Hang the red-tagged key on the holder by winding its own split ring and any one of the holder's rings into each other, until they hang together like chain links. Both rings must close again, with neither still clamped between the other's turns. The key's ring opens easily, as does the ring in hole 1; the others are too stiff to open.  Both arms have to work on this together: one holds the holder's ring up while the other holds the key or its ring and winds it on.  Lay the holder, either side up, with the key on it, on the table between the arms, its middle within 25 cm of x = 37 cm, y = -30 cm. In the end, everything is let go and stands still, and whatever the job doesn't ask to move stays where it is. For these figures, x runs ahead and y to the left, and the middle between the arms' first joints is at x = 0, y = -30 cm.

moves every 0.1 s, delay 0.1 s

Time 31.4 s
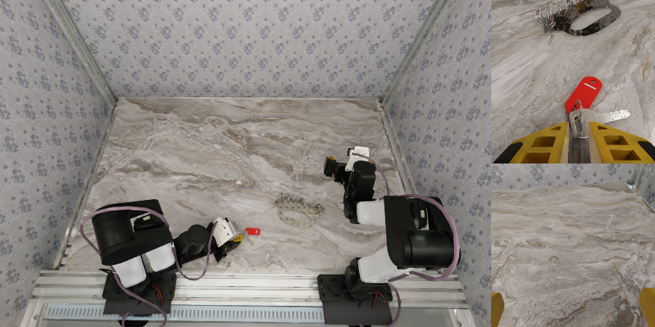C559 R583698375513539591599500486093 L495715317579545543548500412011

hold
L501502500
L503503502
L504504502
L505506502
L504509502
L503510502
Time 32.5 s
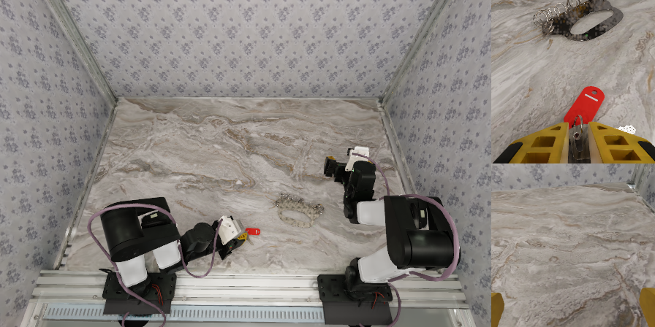C559 R583698375513539591599500486093 L499716318579545543548500412011

L500504500
L499504500
L499504500
L499504500
L499504500
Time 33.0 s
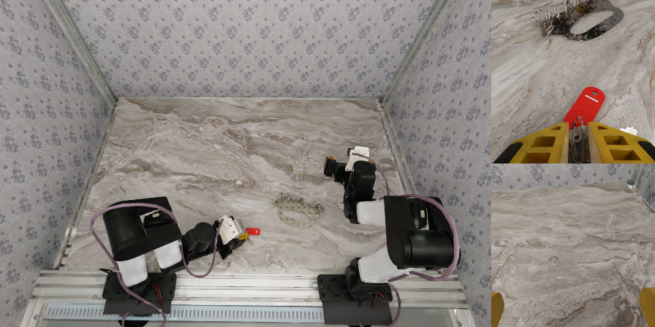C559 R583698375513539591599500486093 L499717318579545543548500412011

hold
hold
hold
hold
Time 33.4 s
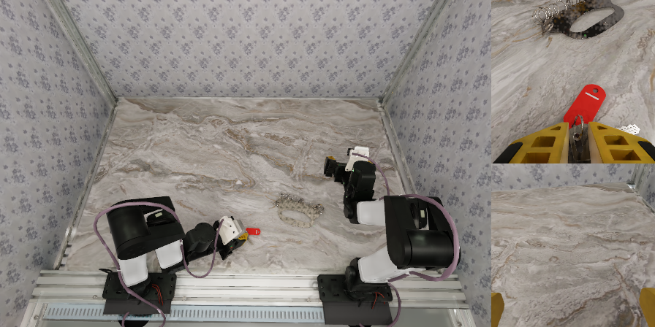C559 R583698375513539591599500486093 L499717318579545543548500412011

hold
hold
L500501499500500500489
L500501500500500500489
L499501499
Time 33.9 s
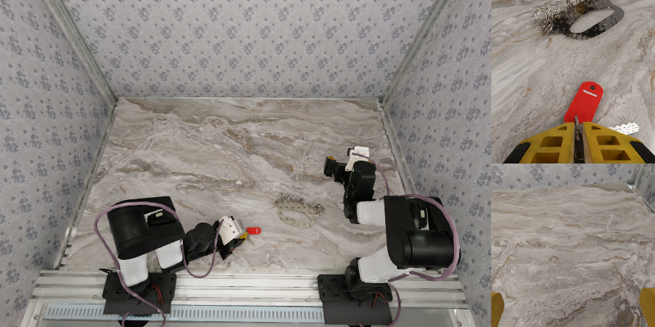C559 R583698375513539591599500486093 L499717319579544543548500412004

hold
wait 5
L499501500499499505498
L499501500498499509498
L499501500497498512498
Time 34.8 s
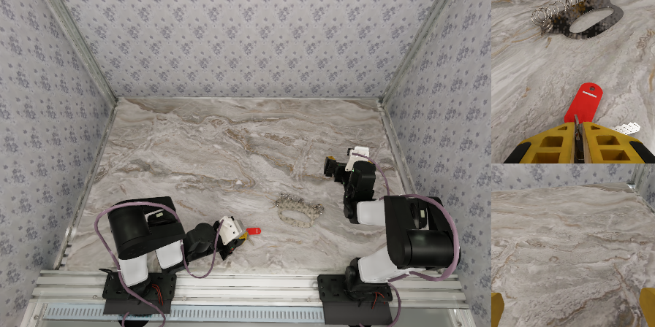C559 R583698375513539591599500486093 L499717318578545542547500412004

L498502501496498514498
L495507501495497517498
L493511501494497519498
L492510500495497519498
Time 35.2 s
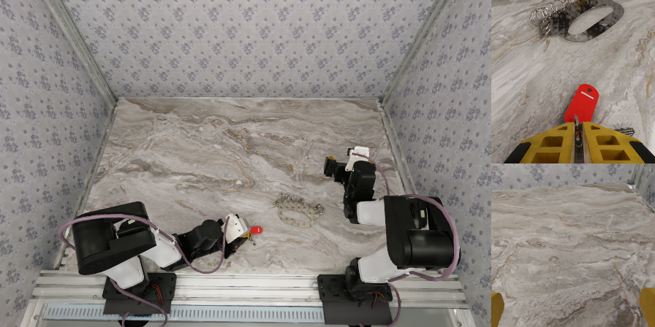C559 R583698375513539591599500486093 L501715318574553542548502412004

L492509500495497519498
L491507500495497519498
L492505500496497518498
L492504500496497517498
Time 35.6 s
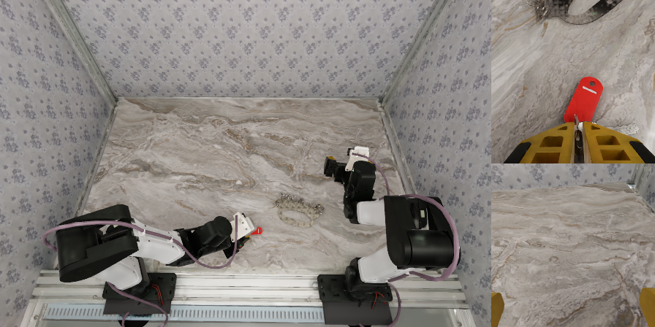C559 R583698375513539591599500486093 L501716318564565540549506413004

L491503500496498517498
L491501501496497517498
L491500500496497517498
L491500499496497517498
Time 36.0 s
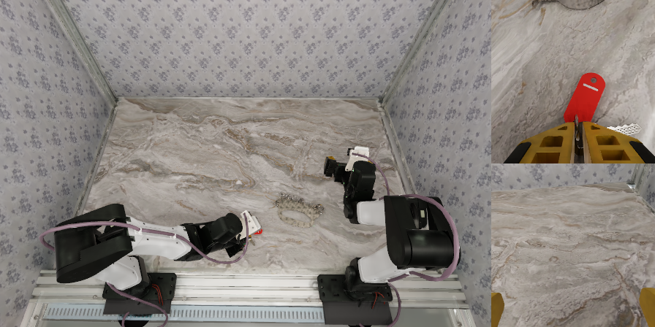C559 R583698375513539591599500486093 L501717318554575539548510413003

L490501499496497517498
L489503500495497518498
L488505499495496519498
L487506499495496519498
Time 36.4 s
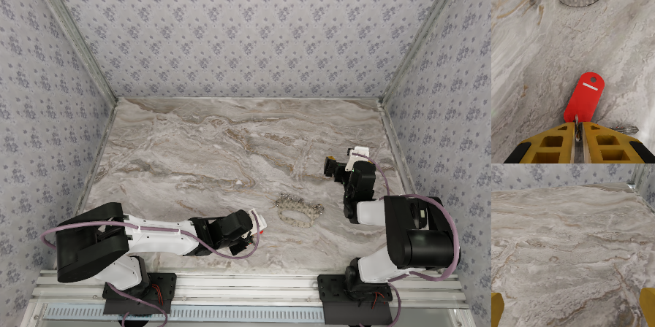C559 R583698375513539591599500486093 L501715319545581537547514413003

L486506498495496519498
L486505498495496519498
L486505498495496519498
L486504498496497515498
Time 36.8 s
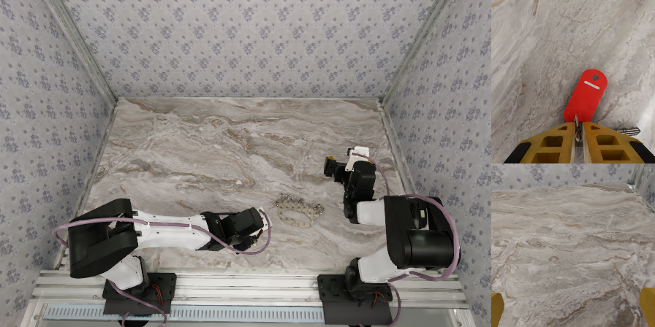C559 R583698375513539591599500486093 L502716319533588535547517413003

L485503498497497512498
L484503498498497509498
L487502499499498507498
L490501500499498506498
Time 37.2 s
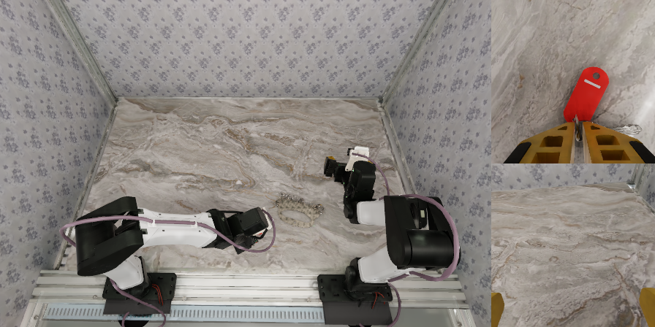C559 R583698375513539591599500486093 L500717318526591533546518413003

L491500500499498505498
L493500500499498504498
L494500500500498503498
L496501500
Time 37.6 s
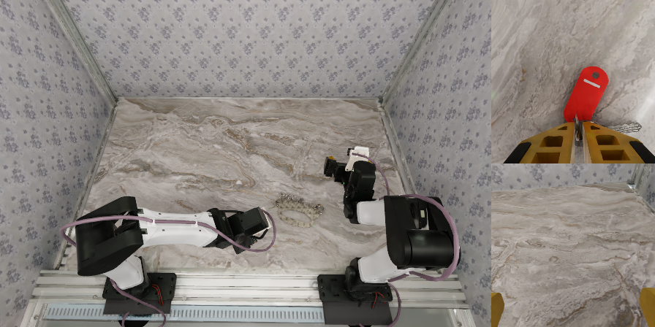C559 R583698375513539591599500486093 L499717318523592533546519414003

L498501500
hold
hold
hold
